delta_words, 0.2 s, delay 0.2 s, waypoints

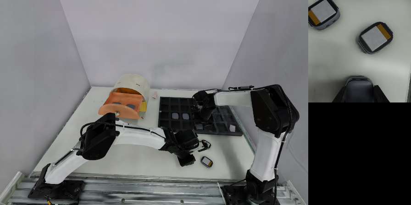R 286 633 528, 1 99 16, -100 0 7, 43. L 186 644 320, 52 85 10, 21 -1 -98, 40. Camera 672, 1 66 75, 100 -2 0

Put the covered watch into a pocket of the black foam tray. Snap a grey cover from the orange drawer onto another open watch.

R left 1 away 1 tipaway 1 close 6 L left 14 down 26 near 4 tipnear 1 cw 1 tipleft 4 close 4
